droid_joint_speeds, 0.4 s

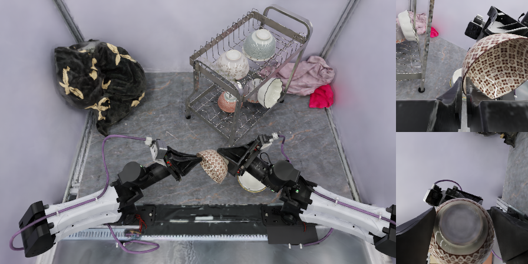R joints 61 33 18 18 12 86, 140 -44 267, 64 76 6, 9 0 -100, 77. L joints -58 38 13 38 6 -21, 135 35 253, 43 -88 23, -88 -34 33, 4. Camera -170 9 954, 50 3 -87, 1 -100 -3

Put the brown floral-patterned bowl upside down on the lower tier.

[0.00, 0.00, 0.01, 0.00, 0.00, 0.00, 0.12, -0.03, 0.00, 0.00, 0.00, -0.03, 0.01, 1.00]
